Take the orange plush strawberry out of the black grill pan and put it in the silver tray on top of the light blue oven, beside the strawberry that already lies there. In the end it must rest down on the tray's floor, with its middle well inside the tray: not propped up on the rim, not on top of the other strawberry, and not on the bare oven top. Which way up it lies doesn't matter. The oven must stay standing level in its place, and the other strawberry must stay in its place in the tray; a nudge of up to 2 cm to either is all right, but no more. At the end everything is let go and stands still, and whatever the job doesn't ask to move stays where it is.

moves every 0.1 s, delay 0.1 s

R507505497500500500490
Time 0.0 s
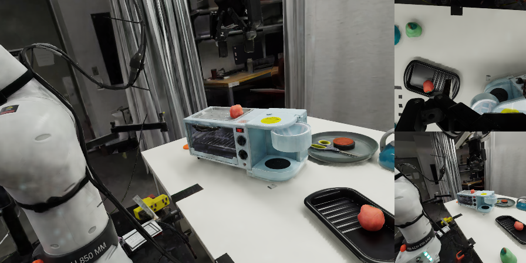C518 R522506384494599490451506587089e423434329

R514510495500501500490
R530521489501502499493
R545531483501503499500
R560543476501504499500
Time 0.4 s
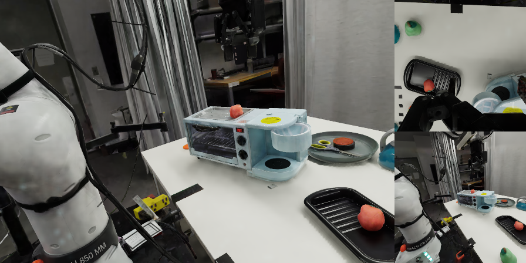C518 R529512382495600493453504588079e429433331

R570552472501504499500
R574559471501504499500
R575562471501505498500
R573564473501505498500
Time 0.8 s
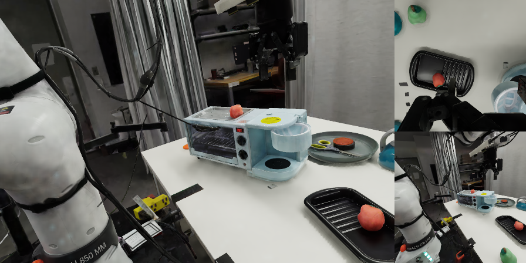C518 R546527374496600495458502591079e440433335

R572564475501505498500
R570566478501505498500
R568569481502505499500
R563575484503505499500
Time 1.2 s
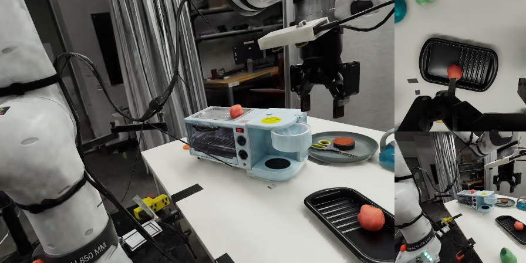C518 R565547366498600496464503593079e458437341

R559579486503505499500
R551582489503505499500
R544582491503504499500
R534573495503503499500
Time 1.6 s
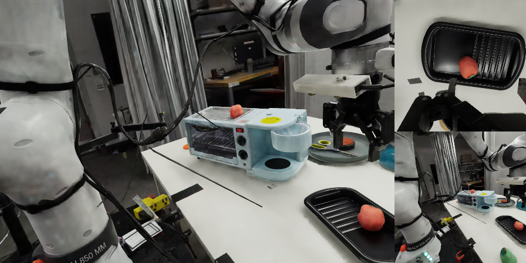C518 R577571361499600498470502595079e476445345

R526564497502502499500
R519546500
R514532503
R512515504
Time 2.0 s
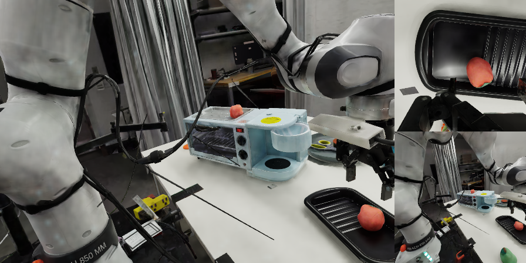C518 R581589359499600498472502596079e487453348

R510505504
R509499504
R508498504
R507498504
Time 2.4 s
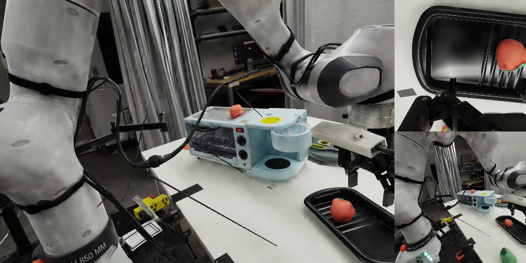C518 R583591360500600498472502596079e489455349

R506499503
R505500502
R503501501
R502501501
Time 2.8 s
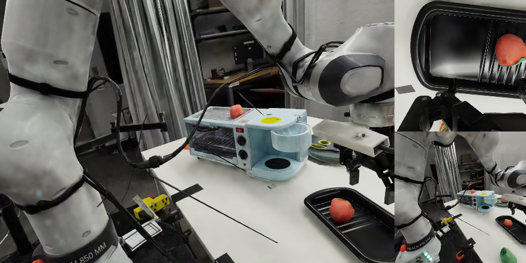C518 R584590360500600500471501596079e489455349

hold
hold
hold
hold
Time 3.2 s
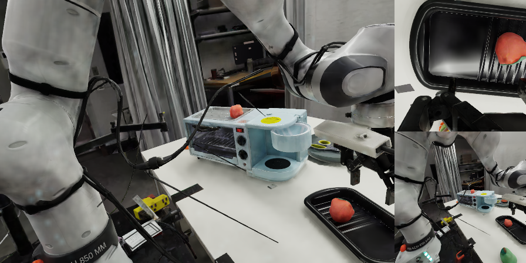C518 R584591361500600500471500596079e489455349

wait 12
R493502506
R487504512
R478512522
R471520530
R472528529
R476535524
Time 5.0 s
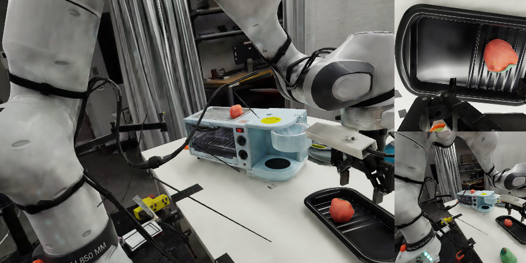C518 R577596369499600500470500595079e490456351

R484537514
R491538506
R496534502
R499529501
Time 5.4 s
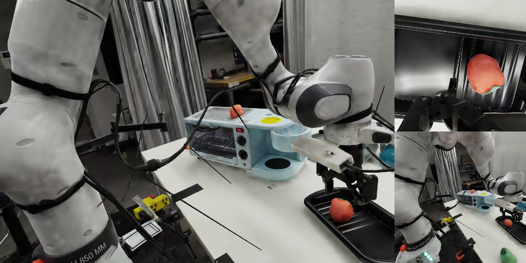C518 R574605371499600500470500595079e492459353

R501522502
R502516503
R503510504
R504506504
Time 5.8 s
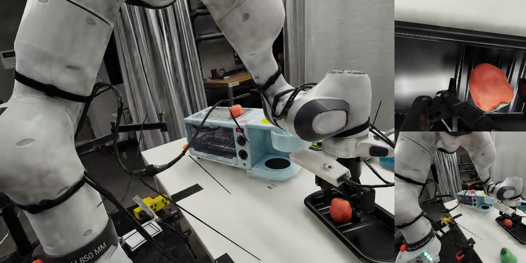C518 R573610370499600499470500595079e494462354

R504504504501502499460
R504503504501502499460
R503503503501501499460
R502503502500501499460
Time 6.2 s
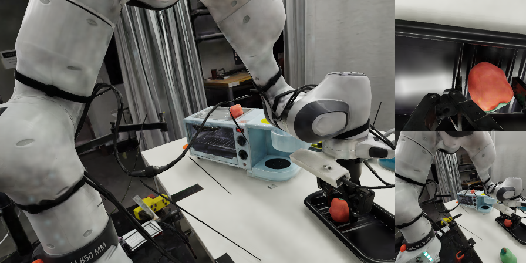C518 R574610371499600500471500596056e495462355

R501502500500501500460
R500501499500500500460
R500500499500500500462
R500500499500500500462
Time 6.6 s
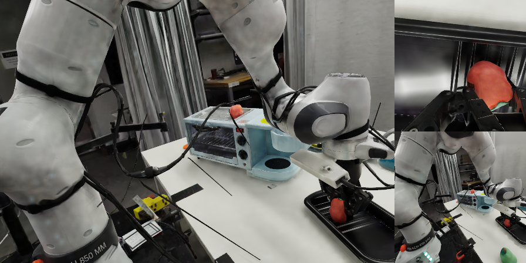C518 R574611371500600500471500596039e495463355

R500499499500500500462
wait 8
R499490500
R499481500
R498461501
R496442502
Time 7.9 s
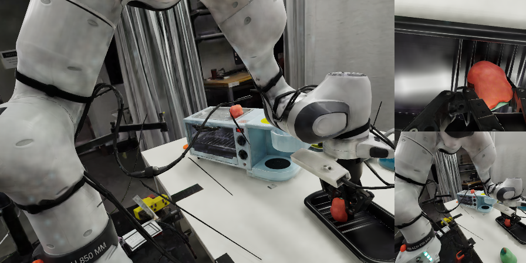C518 R576609372501600501472500596039e493460354

R489420505
R483405507
R475398513498498502490
R468398517497497502490
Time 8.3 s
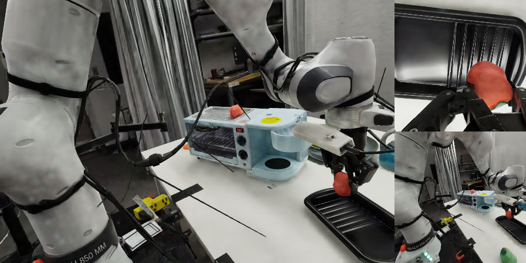C518 R578586376502600502471498596039e484452351

R461404525497495502490
R457411531497494502490
R452421540497493502490
R449429546497492502490
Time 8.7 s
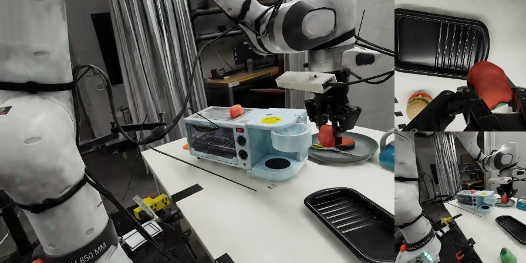C518 R571558387502600503466498594039e469442348

R446441554497490502490
R446449559497489502490
R446460564496489502490
R447467567496488501490
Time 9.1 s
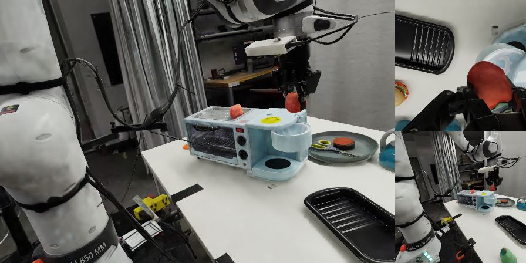C518 R557542407501600503456498590039e458437348

R448477570496488501490
R449483571496487501490
R449489571496488501490
R451494572496488501490
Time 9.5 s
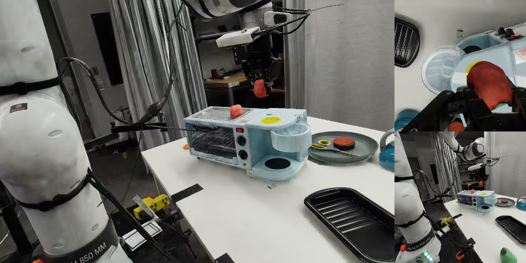C518 R541535431501600503444498583039e455437351

R453500574496488501490
R455505576496488501490
R457512576495489501490
R458517576495490501490
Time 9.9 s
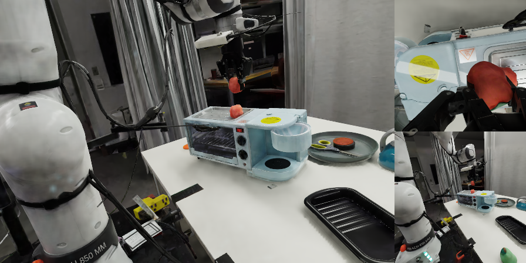C518 R525535455501600504434498575039e456439358

R462524570495491501490
R466530566496492501490
R473537555496494500490
R479541547496495500490
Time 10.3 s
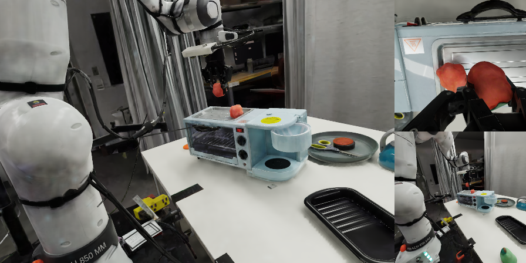C518 R512544476499600502427498569039e461446370

R486543536497497499490
R491544529498498499490
R496540520
R498535514
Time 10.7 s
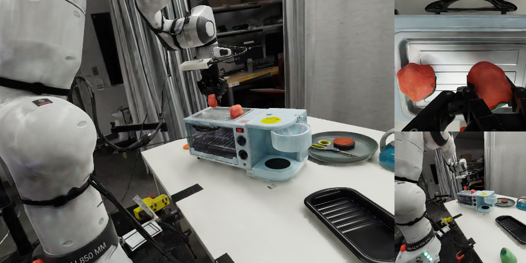C518 R508555483498600501426498567039e464451377

R500526510
R501519507499500497490
R501511505499500497490
R500506504498500497490
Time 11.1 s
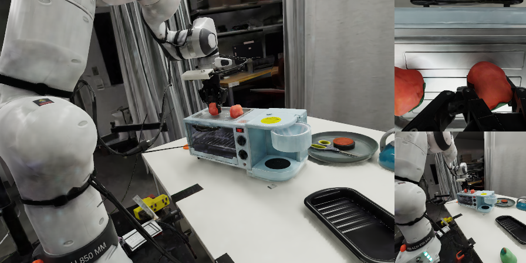C518 R508562485498600501426497568039e466454380

R500503503498499497490
R500502503498499497490
R500502502
R500503502
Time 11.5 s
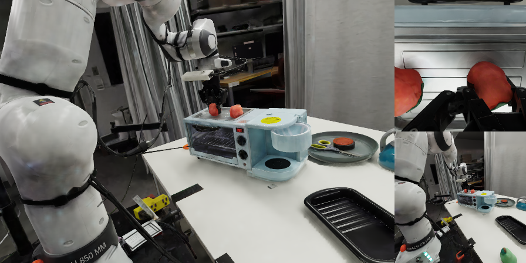C518 R508562485498600501426498567039e466455381

R500503501
R501502500
R502501499
R502500498
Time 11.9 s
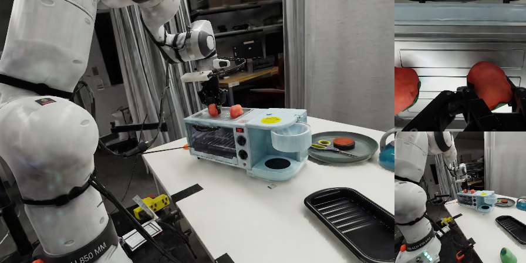C518 R508563486500600500426500567039e466455381

R501499498
R500499498
R499499498
R499500498
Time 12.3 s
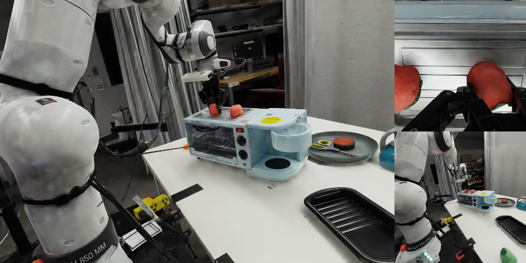C518 R509563486501600500426500567039e466455382

R499500498
hold
hold
hold
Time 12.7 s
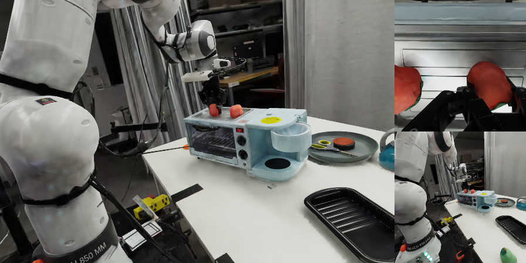C518 R509563486500600499426501567039e466455382

R499499500500500501538
R499499500501500501538
R499498500501500501538
R499498500501500500529
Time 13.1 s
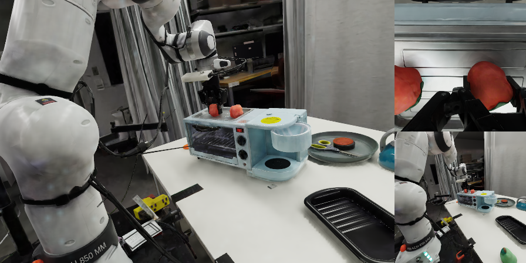C518 R509563486500600499426501567057e466455382

R499492500501500501520
R499485500501500501511
R499472500
R498461499
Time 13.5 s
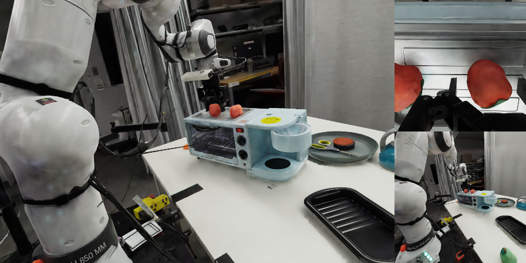C518 R509561486501600499426501567077e465455381

R497448498
R495440498
R493442498
R492448498
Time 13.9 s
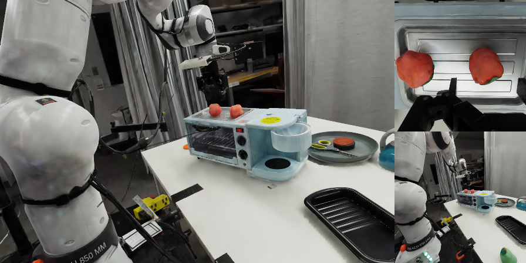C518 R511546486502600499427503568077e464452379

R491462499501499503500
R492474499501499503500
R492486500501498503500
R492493500501498503500
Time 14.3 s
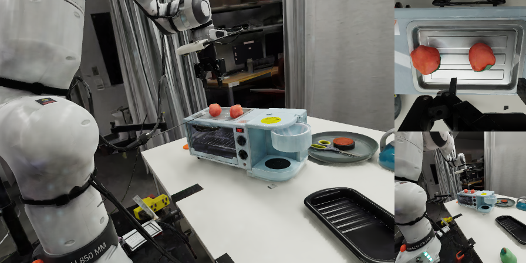C518 R510536486503600498427503568077e462450377

R492497500501498503500
R493498500502498503500
R493497501502498503500
R493497501502498503500
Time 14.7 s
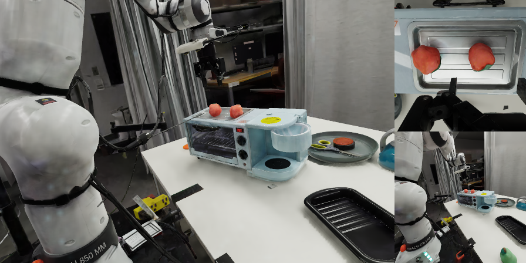C518 R510536486502600498427503568077e462450377

R494497500501499503500
R496498499
R498498498
R500499498
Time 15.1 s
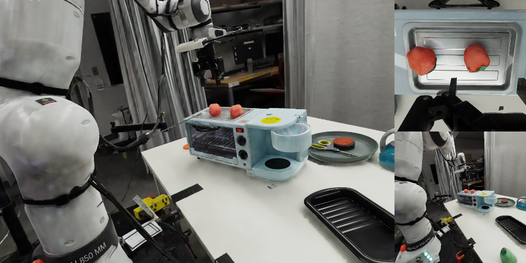C518 R508535486500600500426500567077e462450377

R500500498
R501501498
hold
hold
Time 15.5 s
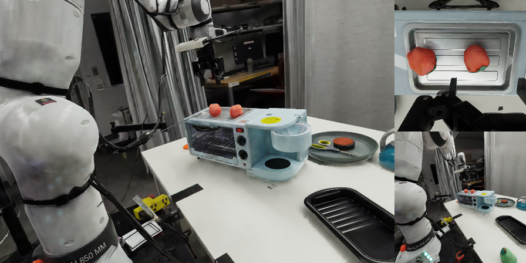C518 R509535486500600499426500567077e462450377

hold
hold
hold
hold
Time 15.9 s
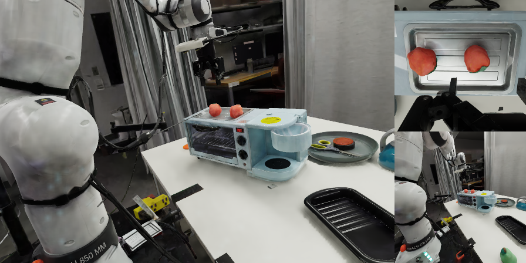C518 R509535486500600499426500567077e462450377

hold
hold
hold
hold
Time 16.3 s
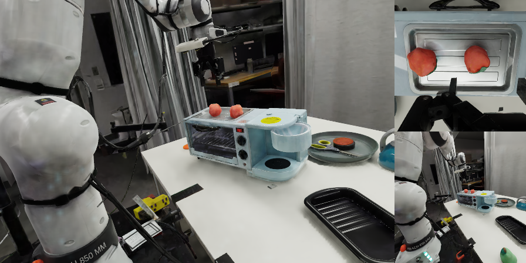C518 R508535486499600499426500567077e462450377

hold
hold
hold
hold
